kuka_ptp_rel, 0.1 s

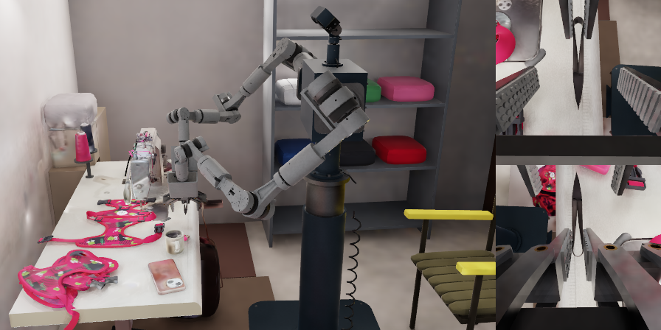R joints -53 80 67 -82 62 83 -52, 497 -72 72, -3 49 -87, 100 6 0, 12. L joints 38 102 -60 -72 -49 76 30, 493 -12 65, 3 -57 -82, -100 -6 1, 79. Torso joints 103. Base. Camera 330 1684 846, -3 -94 -34, -100 3 0

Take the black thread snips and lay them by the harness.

R: GRIP(6.7)
L: GRIP(80.6)
